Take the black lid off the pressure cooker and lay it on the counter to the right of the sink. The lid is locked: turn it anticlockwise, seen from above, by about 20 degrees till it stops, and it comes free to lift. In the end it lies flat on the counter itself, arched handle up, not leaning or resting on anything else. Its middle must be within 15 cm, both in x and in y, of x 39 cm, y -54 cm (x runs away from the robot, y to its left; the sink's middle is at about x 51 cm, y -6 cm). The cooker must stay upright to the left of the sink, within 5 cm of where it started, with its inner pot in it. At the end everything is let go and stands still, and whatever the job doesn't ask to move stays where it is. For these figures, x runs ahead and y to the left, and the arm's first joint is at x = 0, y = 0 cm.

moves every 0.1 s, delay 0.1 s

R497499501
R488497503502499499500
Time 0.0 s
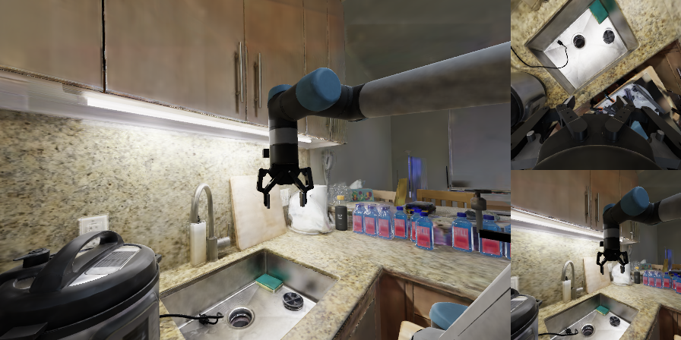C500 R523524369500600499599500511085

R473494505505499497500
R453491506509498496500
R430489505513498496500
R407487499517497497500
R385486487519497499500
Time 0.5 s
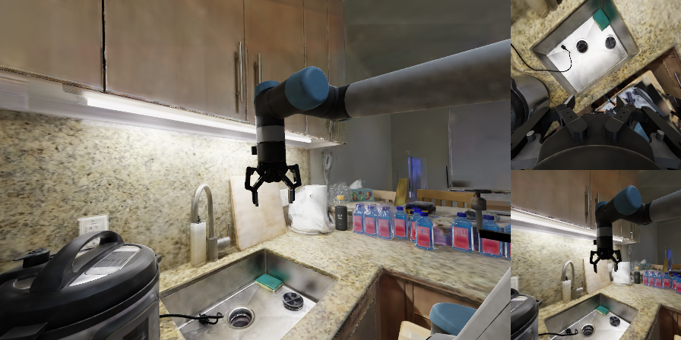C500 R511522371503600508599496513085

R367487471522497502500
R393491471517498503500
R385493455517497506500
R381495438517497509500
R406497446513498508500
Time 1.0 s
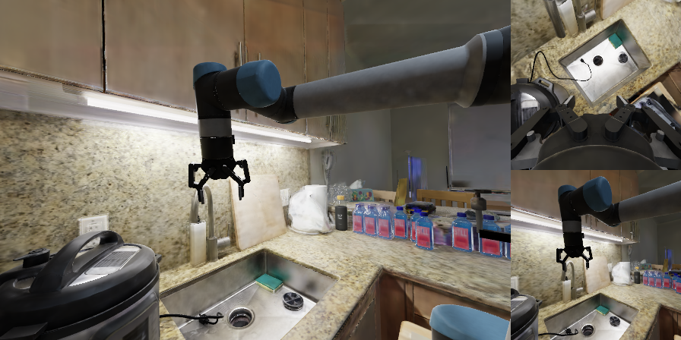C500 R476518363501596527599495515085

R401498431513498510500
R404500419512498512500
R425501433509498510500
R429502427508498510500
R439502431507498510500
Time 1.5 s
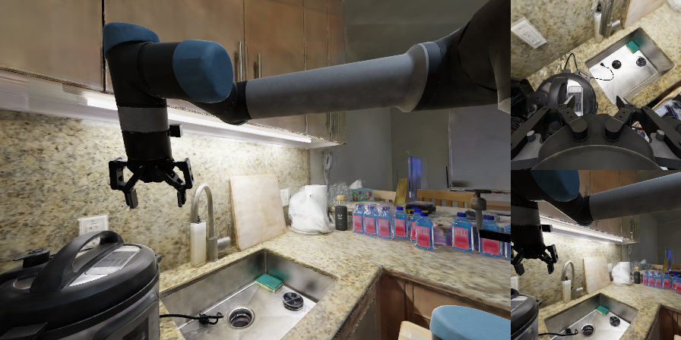C500 R448517342490592539599504517085

R452502441505498508500
R467502457504499506500
R480502473502499504500
R489502485
R495502492
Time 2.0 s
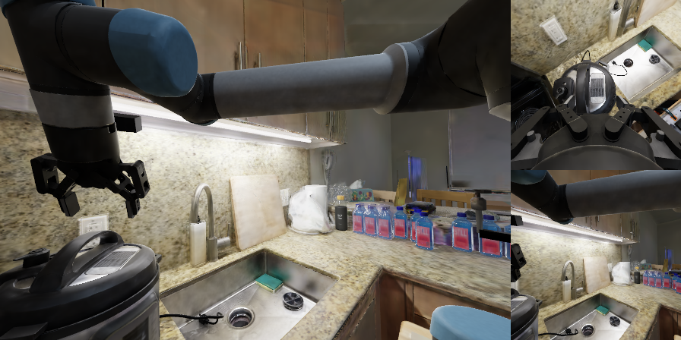C500 R437518329483589543598510518085

R497502496
R499502498
R499502499
hold
hold
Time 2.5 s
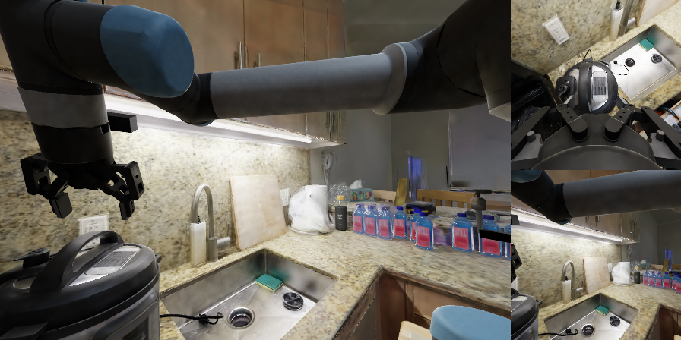C500 R436518328482589543598511519085

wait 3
R496502503500500499472
R492505506501500498472
R487507509501500497472
R488506509501500497490
R487506511501500497487
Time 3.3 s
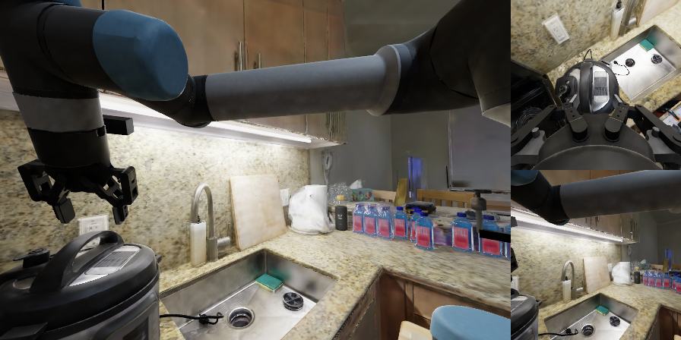C500 R434520329483589543598509519057

R486507512501500496500
R484507513501500496500
R486506511500500497500
R487506511500500497500
R488506511
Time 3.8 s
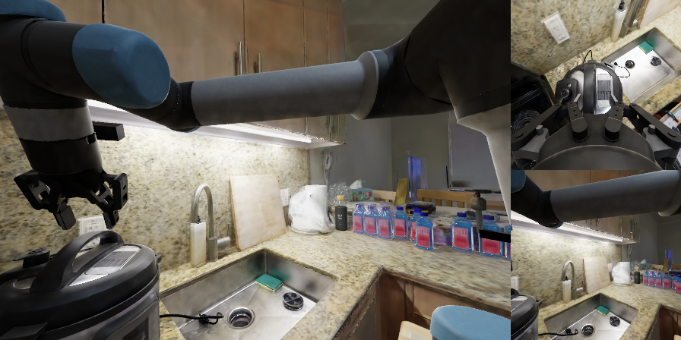C500 R430522331486589544598506519057

R488507511500500497500
R489507511
R490506510
R492506509501500498500
R493507508
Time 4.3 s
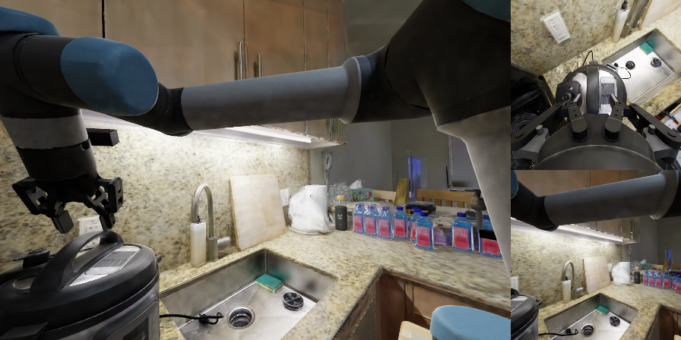C500 R426524334488589544598503519057

R495507508501500498500
R496507508
R496506508
R496505507500500498500
R496505507
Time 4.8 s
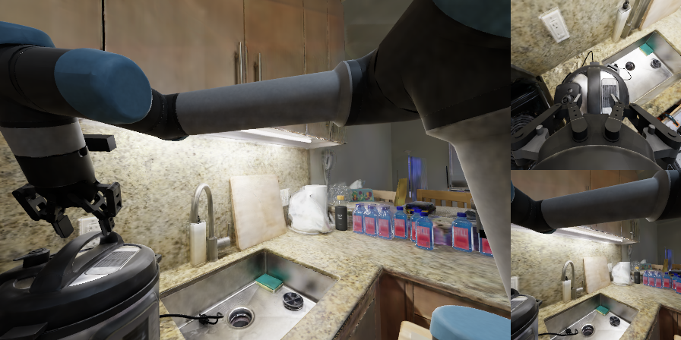C500 R425526336490589544598501519057

R497504506
R498504506
R498503505
R499503505
R499503504
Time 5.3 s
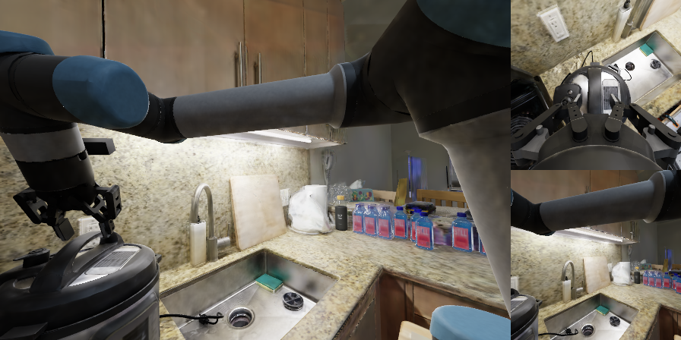C500 R424528337491589544598500519057

R499503504
R499504504
R500504504
R500504504
R500504504
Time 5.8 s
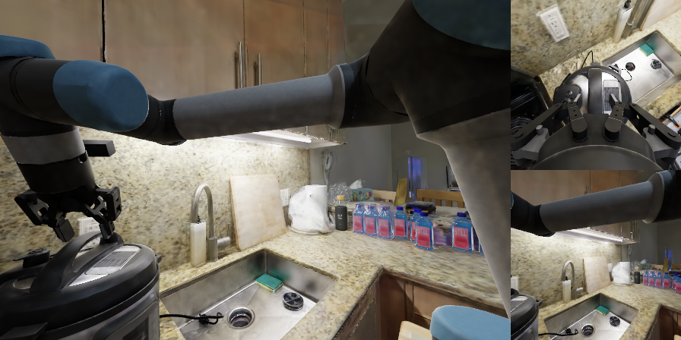C500 R424528337491589544598500519057

R500505504
R500505504
R500505504
R500504504
R500503503
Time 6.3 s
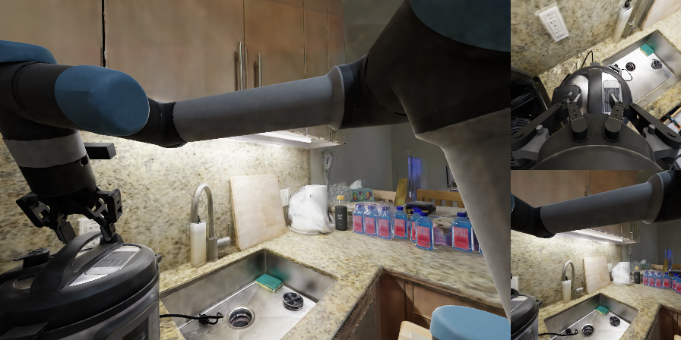C500 R424530338491589545598500519057

R500502503
R500502502
R500501502
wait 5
R500500500500500500460
R500500500500500500460
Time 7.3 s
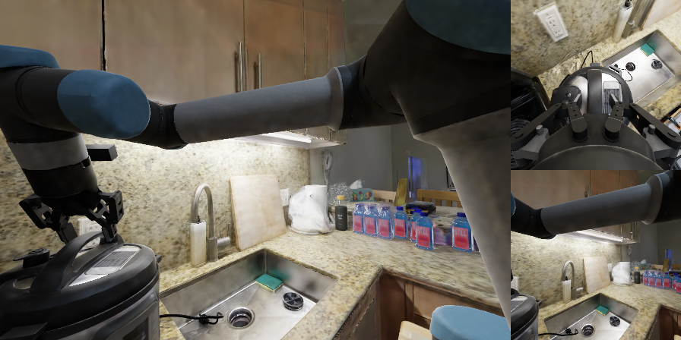C500 R424530339491589544598500519057

R500500500500500500460
hold
R500500500500499500460
R500500500500499500473
R500500499500497500474
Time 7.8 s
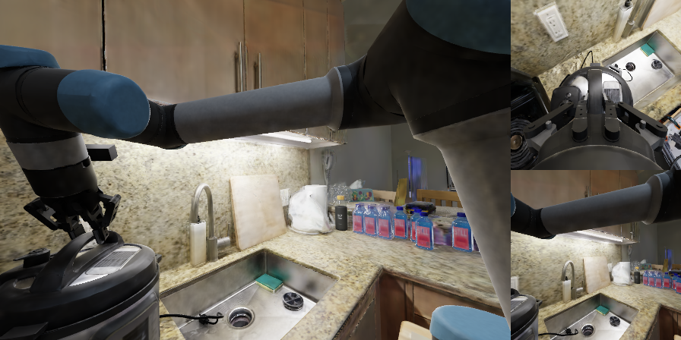C500 R424530339491589544598500520026

R500499499500494500474
R500499499500488500490
R500499499500483500490
R500499499500478500490
R500499499500476500490
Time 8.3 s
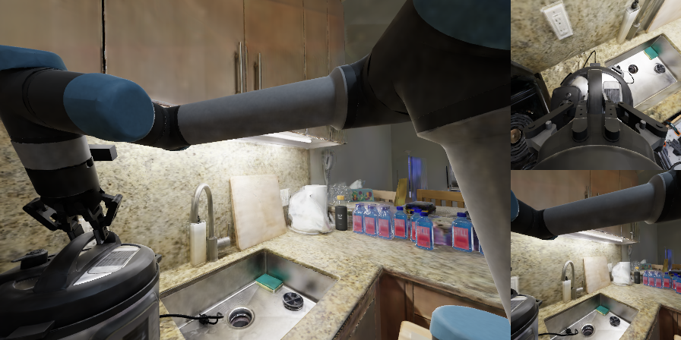C500 R423530339486589543595500530026

R500499499500477500490
R500499499500479500490
R500499499500482500490
R501499499500485500490
R501499499500490500490
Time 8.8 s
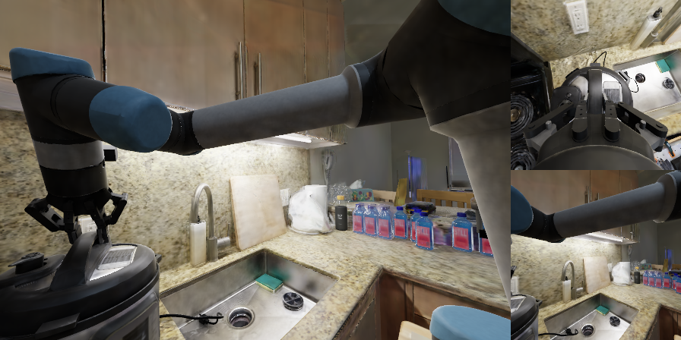C500 R423530339477589539586500550026

R501499499500494500490
R501499499500497500490
hold
hold
R500500500
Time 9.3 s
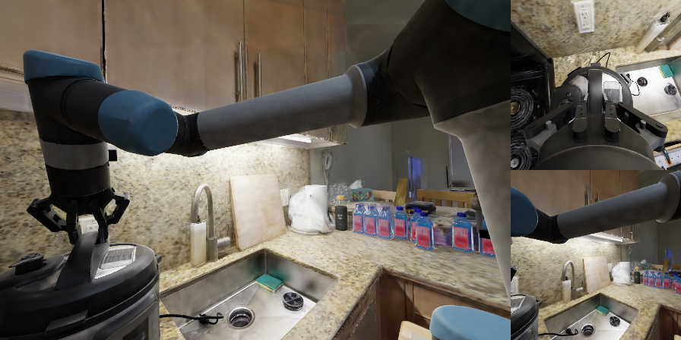C500 R423530339476589538584500555026

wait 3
R500493500
R500486500500502500490
R500475500
R500465500
R499469500
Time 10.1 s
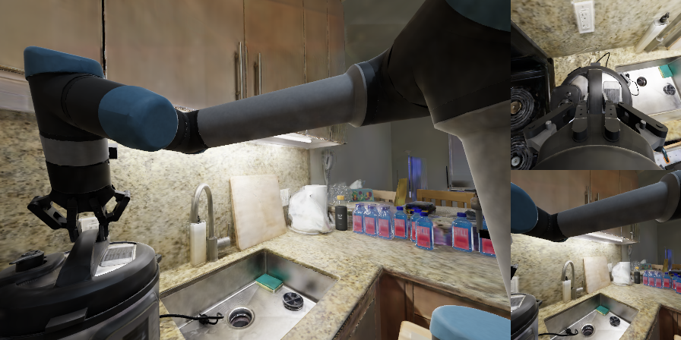C500 R424527339476590538584499554026

R499475500
R499482500
R499488500
R500491500
R500493500
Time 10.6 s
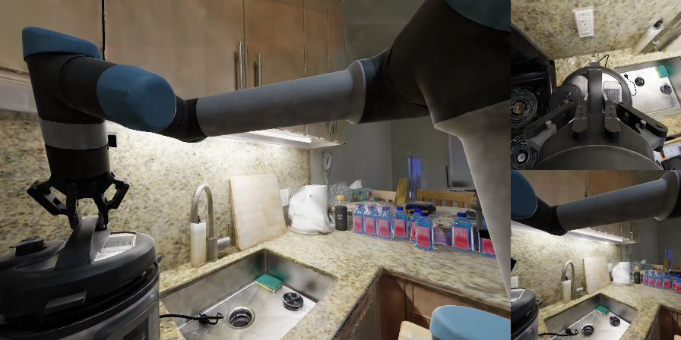C500 R423523339477590538584499554026

R500495500
R500497499
hold
hold
hold
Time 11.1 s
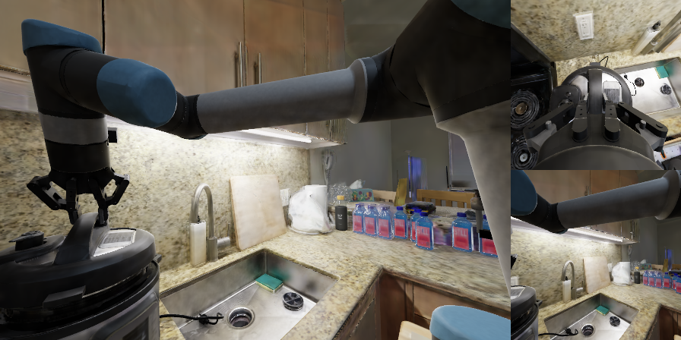C500 R423521339476589539585500553026

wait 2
R514500511500504500490
R551497537499516500490
R603495566499533499490
R597495562499531499490
R637499573499543499490
R608501553500533499490
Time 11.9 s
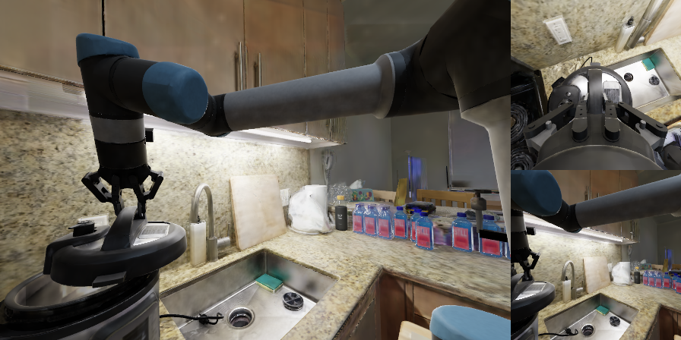C500 R444519352485589542594500533026

R635506553500541500490
R603507537500532500490
R615511533501536500490
R600513524501531500490
R576511517501523499490
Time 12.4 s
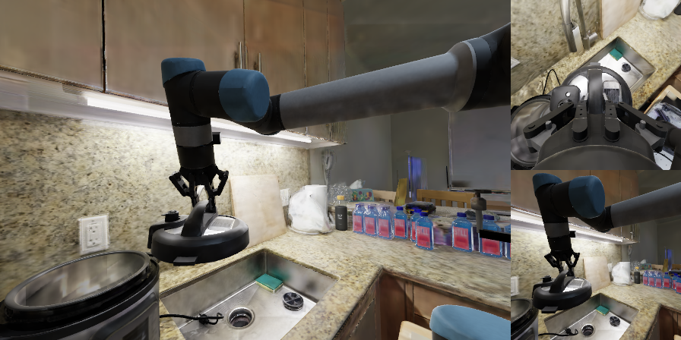C500 R478521365501589545600500496026

R550508510500515499490
R528506506500509499490
R514504503500504499490
R507503502
R504502502
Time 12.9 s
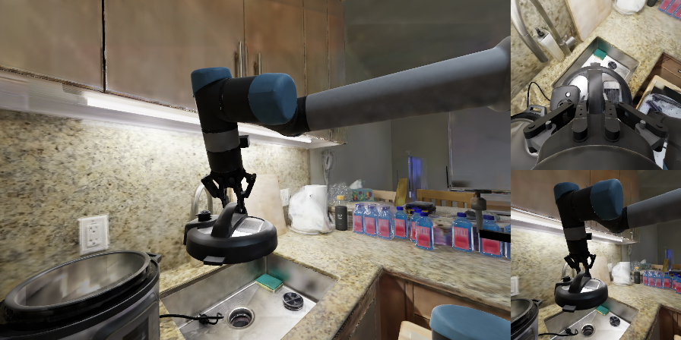C500 R490522367507589545599500484026

R503502502
R501501501
hold
hold
hold
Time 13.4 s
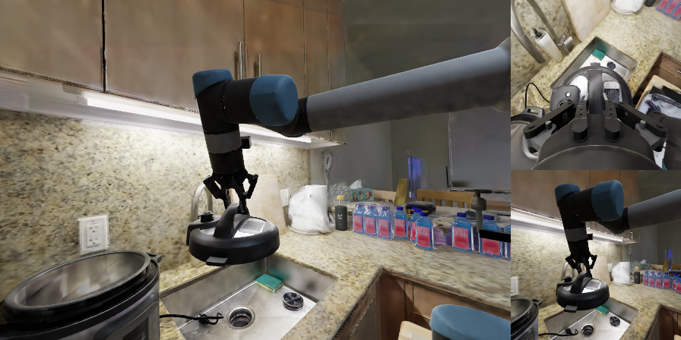C500 R491523368508589545599499483026

hold
R499501505500501500490
R500505519499503500490
R503512542499506500490
R508520569499510501490
R517529598499514501490
R532538624499518501490
R529532602499514501490
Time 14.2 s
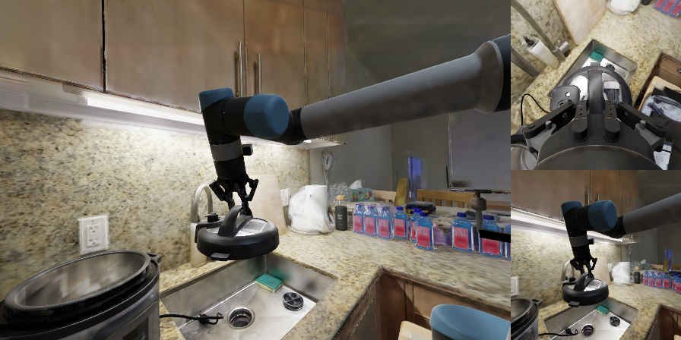C500 R494528386512589543597499474026

R546538616500517501490
R566545628500519501490
R558537604500515500490
R581545617500518500490
R564534585500513500490
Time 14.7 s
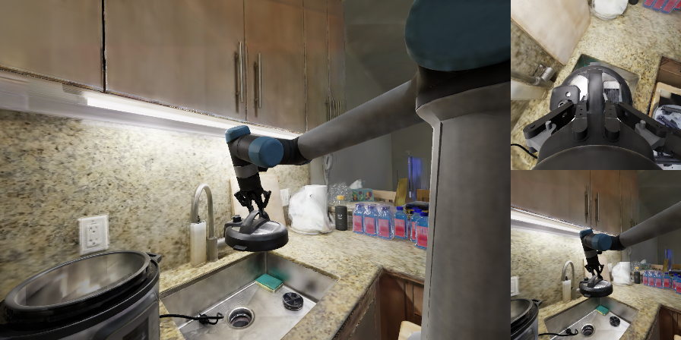C500 R509540421519590540590500457026

R590543597500516500490
R571533572500512500490
R599542584500515500490
R578533563500512500490
R606541571500515500490
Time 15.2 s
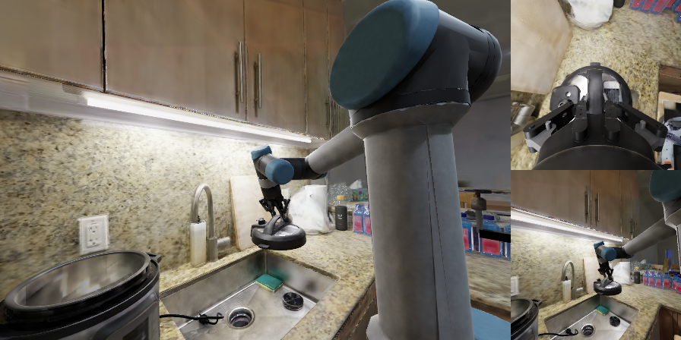C500 R534551447525590537583499444026

R583532552500511501490
R608540557500514500490
R627545555501515500490
R605537543501513500490
R615539538501513500490
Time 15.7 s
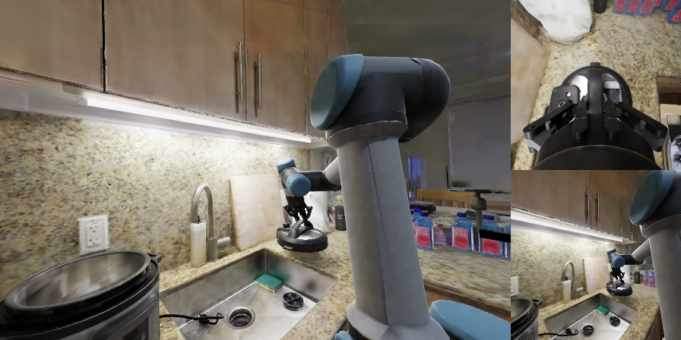C500 R565562464530589533574499433026

R611537529501513500490
R604535522500512500490
R585529515500509500490
R558520509500506500490
R535512505500504500490
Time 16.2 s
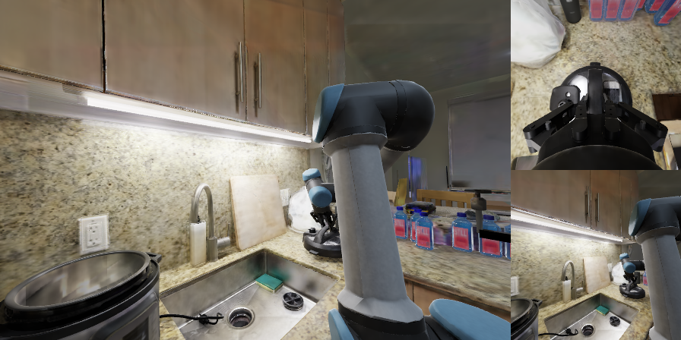C500 R595572472534589529566500425026

R518507502
R508504501
R503502501
hold
hold
